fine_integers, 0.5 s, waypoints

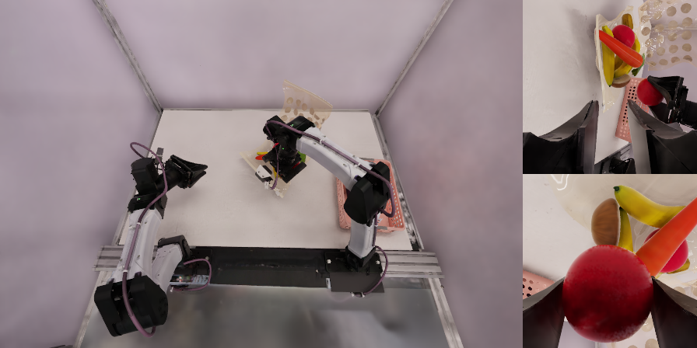R 322 -72 149, 11 7 -99, 71 69 13, 70. L 277 245 182, 82 -41 -39, 23 -39 89, 27. Camera -122 16 838, 50 2 -87, 2 -100 -1
32207,-7210,14903,11965,28204,1702,7030,27729,24489,18166,18934,8715,8607,2684

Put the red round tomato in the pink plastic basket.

30008,-27784,17641,17052,24430,3245,6376,27737,24479,18174,18928,8726,8617,2608
